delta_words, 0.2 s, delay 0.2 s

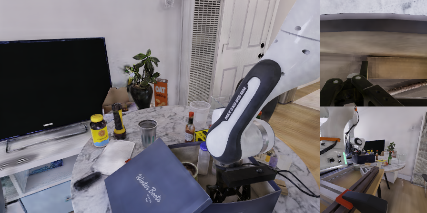R 223 562 367, 7 93 -37, -98 -1 -20, 75. Camera 577, 0 43 90, 100 0 0

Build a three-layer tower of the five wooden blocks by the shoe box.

R right 17 up 56 away 15 tipaway 1 ccw 4 close 40
